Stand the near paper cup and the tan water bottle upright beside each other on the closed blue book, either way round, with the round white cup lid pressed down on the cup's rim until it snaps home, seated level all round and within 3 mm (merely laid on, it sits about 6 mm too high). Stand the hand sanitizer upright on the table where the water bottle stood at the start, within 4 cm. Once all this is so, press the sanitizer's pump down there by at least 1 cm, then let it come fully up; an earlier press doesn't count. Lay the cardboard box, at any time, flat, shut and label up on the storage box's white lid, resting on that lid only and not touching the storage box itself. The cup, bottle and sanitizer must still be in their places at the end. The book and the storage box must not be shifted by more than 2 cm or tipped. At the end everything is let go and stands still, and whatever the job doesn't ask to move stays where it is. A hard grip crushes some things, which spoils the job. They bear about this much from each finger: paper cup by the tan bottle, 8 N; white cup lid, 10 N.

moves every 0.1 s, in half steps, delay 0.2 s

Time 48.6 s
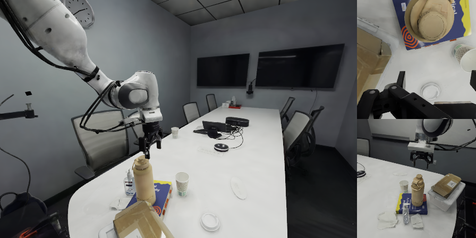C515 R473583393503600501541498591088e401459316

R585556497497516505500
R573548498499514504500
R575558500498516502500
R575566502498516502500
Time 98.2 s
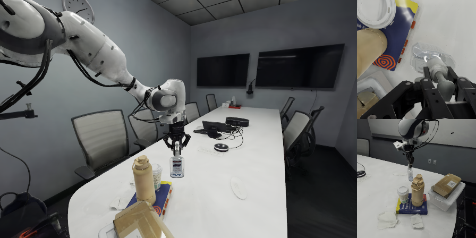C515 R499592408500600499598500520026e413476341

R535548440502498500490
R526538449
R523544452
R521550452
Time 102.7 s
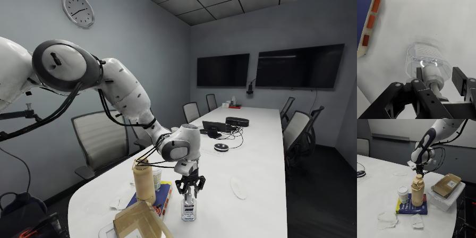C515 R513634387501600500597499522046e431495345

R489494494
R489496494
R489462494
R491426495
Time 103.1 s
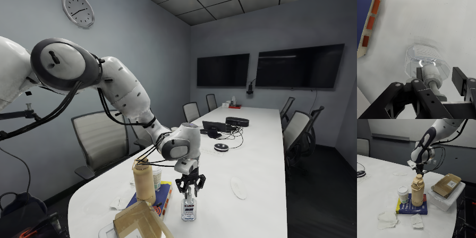C515 R513633387501600500597499522046e430494344

R493398497
R495384493
R494400489496498501460
R494422487494498501460
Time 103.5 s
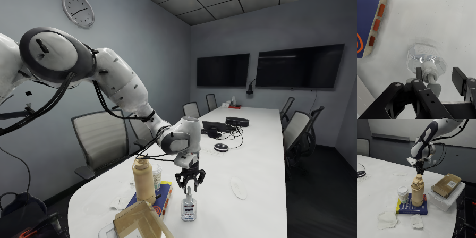C515 R513624388500600502598500522046e428489342

R492458487494500499460
R494484487492500499468
R496510488491500497478
R498522490491500497488
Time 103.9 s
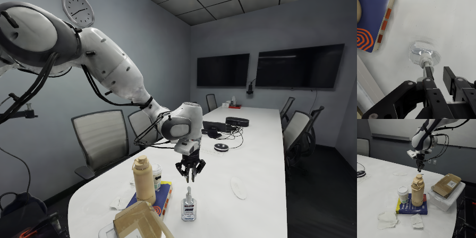C515 R512611388499600503598500522016e425482338

R503526491491500497500
R507522495493500495500
R512524496493500495500
R514528498493500495500
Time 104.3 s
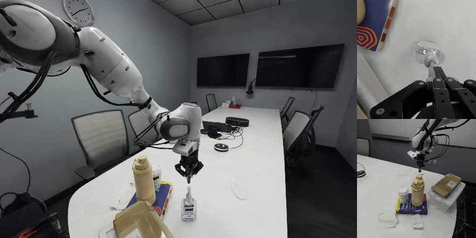C515 R510612387497600502597502522000e424482338

R514532500495500495500
R516530499495500493500
R516526501495500493500
R519520503497500492500
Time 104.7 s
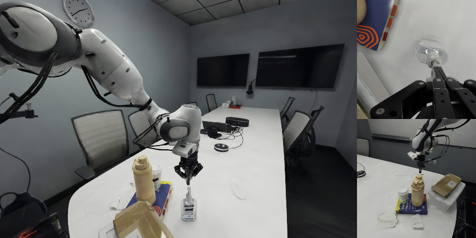C515 R510614386497600502597503522000e425482338

R519516505497500492500
R519514505497500492500
R519514505497500492500
R517514503495500495500
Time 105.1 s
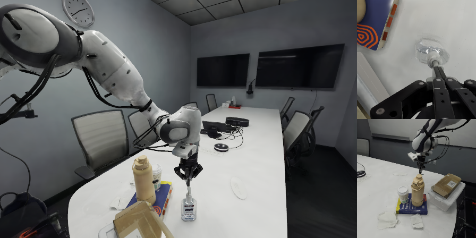C515 R510615386497600502597502522000e425483339

R512510502495500495500
R512506502
R509502503
R506498501
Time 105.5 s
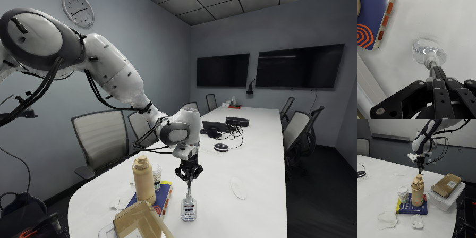C515 R511617387500600500597500523000e425484340

R504498499
hold
hold
R496500499
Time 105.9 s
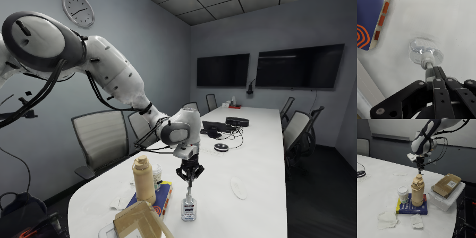C515 R512617387501600500597499522000e425485341

R496500499
R496500499
R496500499
R496500499
R496500499
R491502495
R487504492
R489508492
R489512494
R491518495
R491526497
R491530497
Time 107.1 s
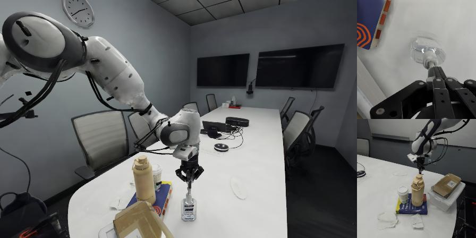C515 R512618386500600499597500522000e425485341

R491538497
R491540495
R491546495
R489550494
R489550494
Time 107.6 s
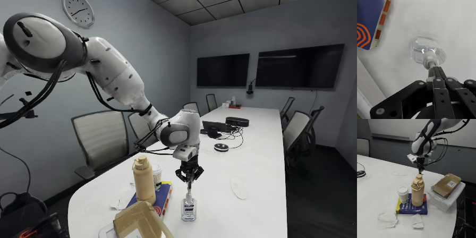C515 R512618386500600499597500522000e425485341

R489550494
R489548494
R489544494
R489540494
